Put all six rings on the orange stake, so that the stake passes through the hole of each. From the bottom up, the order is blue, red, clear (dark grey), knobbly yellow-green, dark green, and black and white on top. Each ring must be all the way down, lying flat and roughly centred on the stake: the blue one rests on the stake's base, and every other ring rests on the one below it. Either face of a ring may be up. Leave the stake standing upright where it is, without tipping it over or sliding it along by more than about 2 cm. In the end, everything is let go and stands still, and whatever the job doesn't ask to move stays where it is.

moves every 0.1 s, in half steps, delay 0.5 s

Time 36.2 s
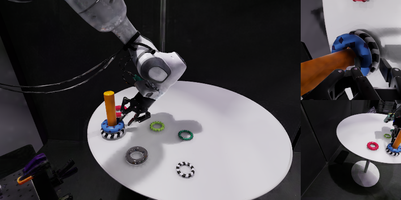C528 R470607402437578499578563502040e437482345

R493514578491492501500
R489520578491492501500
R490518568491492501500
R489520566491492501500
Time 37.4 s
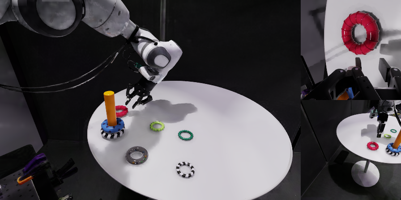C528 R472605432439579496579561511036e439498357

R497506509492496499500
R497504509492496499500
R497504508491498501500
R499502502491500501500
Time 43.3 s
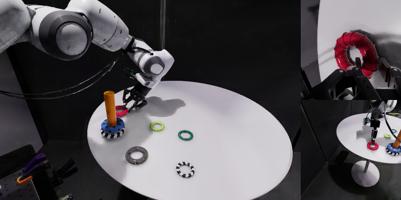C528 R466616439439578490578562511034e438511363

R498508499
R498510499
R498510499
R498510499
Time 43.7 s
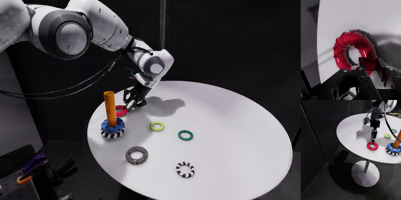C528 R466616439439579490578562512026e438511363

R498506499
R498502499
R497490495
R499478491
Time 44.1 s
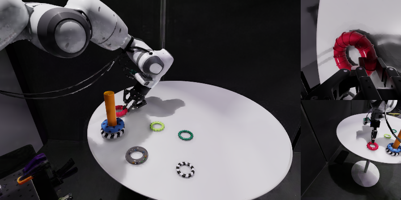C528 R466616439440579490578561512026e438510363

R499448483
R499420477
R497380470
R495350465
R489330456
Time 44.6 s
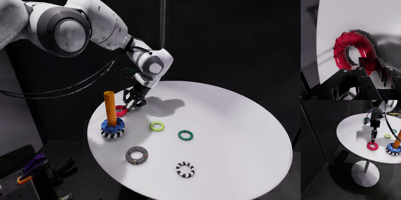C528 R466616439440580491579561512026e438509363

R487322451497500508490
R485324442497502508490
R487330439497502508490
R487346420497504508490
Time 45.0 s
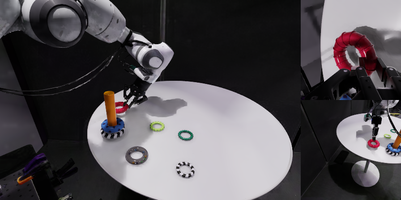C528 R468608439442581491580558512026e437502361

R488358403497504508490
R487402392497504508490
R485438392499502508490
R485468400499500508490
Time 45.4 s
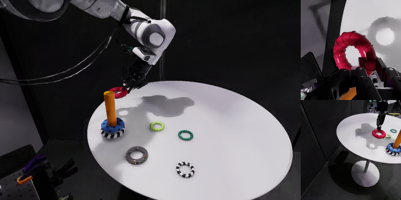C528 R469584434443582491581558514026e433488356

R482484414499498508490
R484490435500498506490
R487492449
R491494459
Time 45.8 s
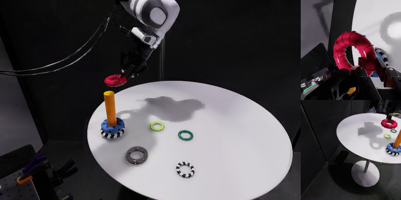C528 R470567423443582491581557512026e429477348

R494494466
R497494470
R499494470
R501494471
